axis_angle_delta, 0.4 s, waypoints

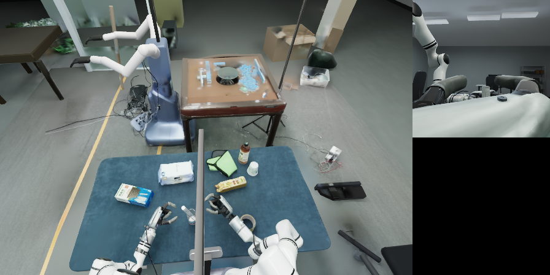R 348 -37 228, -8 86 50, 100 8 2, 38, tips -4 96 126, -12 131 143, -19 82 91, -37 86 78, -52 84 64. L 349 132 159, 10 -99 -4, 99 10 -3, 44, tips -32 89 125, -30 125 156, -7 82 92, 3 93 75, 22 92 73. Camera -80 -18 1246, 66 -4 -75, -9 -100 -2

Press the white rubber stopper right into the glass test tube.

right position: 0.0 0.0 0.0; rotation: -0.94 -0.11 -0.32 0.1; gripper: 4.4; thumb: 0.0 0.0 0.0; index: 0.0 0.0 0.0
left position: -0.1 1.2 0.4; rotation: -1.00 0.08 -0.02 0.2; gripper: 5.0; thumb: 0.0 0.0 -0.1; index: 0.0 0.0 0.0
